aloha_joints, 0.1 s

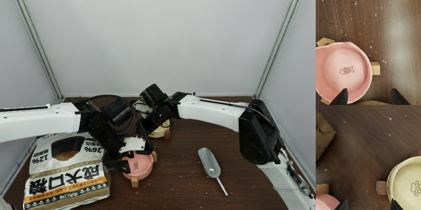R joints 50 137 121 -37 -2 0, 391 69 106, 37 47 -80, 77 -63 -2, 55. L joints -48 95 71 -50 15 46, 209 106 123, -1 -38 -92, -100 9 -2, 55. Camera -161 9 669, 78 0 -63, -1 -100 0
[-0.831, 1.660, 1.239, -0.866, 0.267, 0.802, 0.58, 0.870, 2.391, 2.103, -0.642, -0.032, -0.001, 0.58]

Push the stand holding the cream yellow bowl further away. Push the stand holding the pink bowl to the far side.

[-0.851, 1.698, 1.220, -0.845, 0.251, 0.764, 0.58, 0.852, 2.410, 2.125, -0.645, 0.003, 0.025, 0.58]
